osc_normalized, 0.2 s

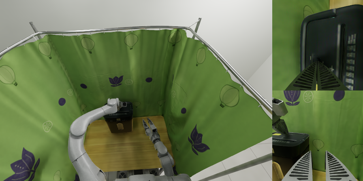R 522 -94 419, 94 24 -24, 24 -97 0, 38. L 701 173 407, 50 0 -87, -87 -1 -50, 0. Camera -51 27 1428, 69 -4 -72, -6 -100 -1

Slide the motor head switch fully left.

[0.000, 0.000, 0.000, 0.000, 0.000, 0.000, 0.34, 0.001, 0.025, 0.002, 0.000, 0.000, 0.000, 1.00]
